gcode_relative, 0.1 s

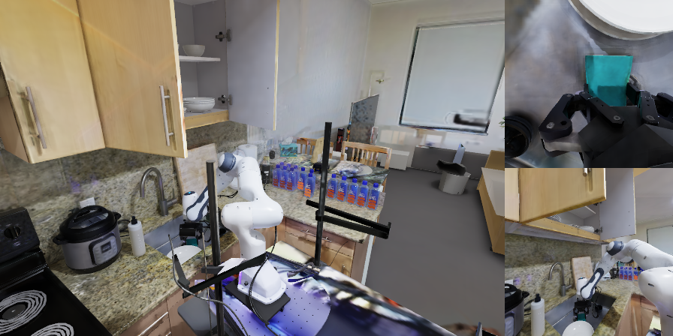R 581 -46 -140, -4 5 -100, 60 80 2, 66. Camera -667 680 883, 66 -67 -34, -71 -70 0

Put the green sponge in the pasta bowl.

G91 G1 X0.2 Y-0.2 Z3.7 A0.2 B0.1 C0.1 S52.9
